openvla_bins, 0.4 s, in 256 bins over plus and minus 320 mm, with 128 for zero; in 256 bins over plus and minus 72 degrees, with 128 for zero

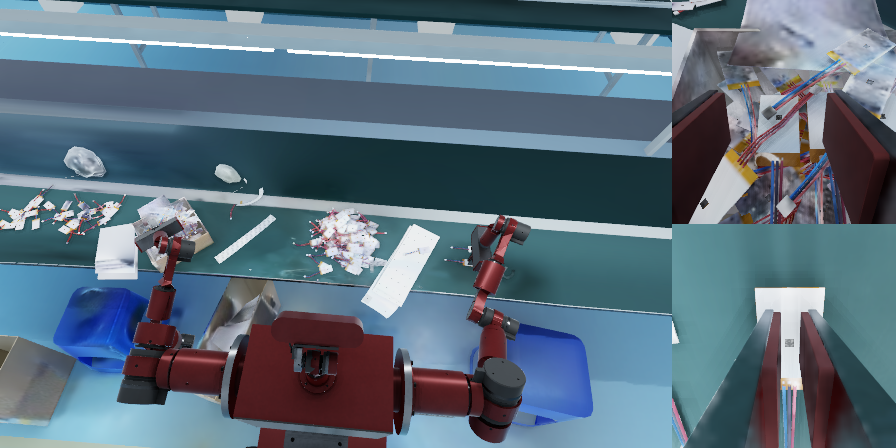R 546 151 1470, -1 54 84, -14 83 -53, 8. L -688 15 1406, -48 -18 86, 79 -51 33, 41. Camera 1335, 1 -53 -84

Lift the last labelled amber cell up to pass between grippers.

129 128 128 128 128 129 117 128 128 128 128 128 128 116
